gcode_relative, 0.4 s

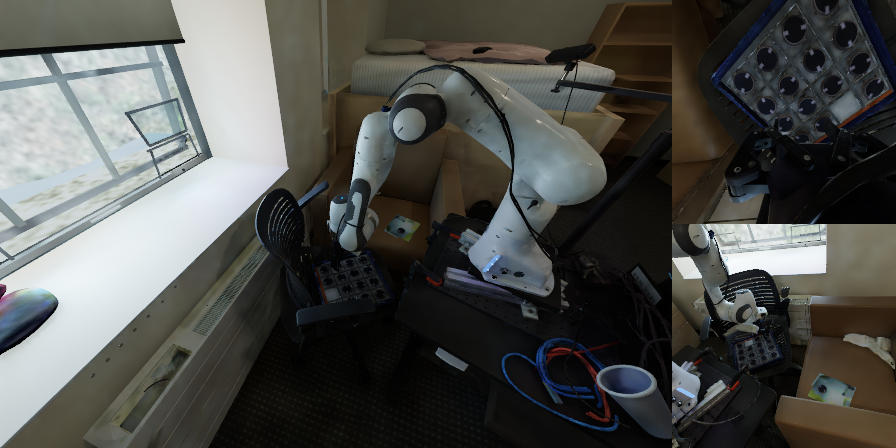R 496 106 -197, -2 1 -100, -16 99 1, 79. Camera 117 684 618, 44 -63 -65, -82 -57 0

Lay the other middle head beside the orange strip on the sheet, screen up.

G91 G1 X10.1 Y47.0 Z-34.3 A0.0 B0.3 C0.2 S79.6
